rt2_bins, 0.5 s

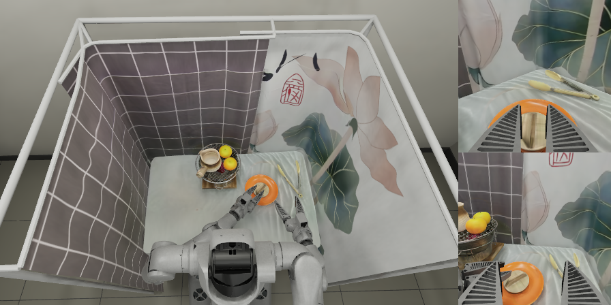R 306 -287 247, 93 16 -35, 17 -99 0, 98. L 422 -173 108, 70 -61 -37, -66 -75 0, 39. Camera -129 17 1517, 49 -2 -87, -3 -100 0

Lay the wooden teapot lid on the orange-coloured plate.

0 128 128 128 128 128 127 44 128 128 128 128 128 128 168
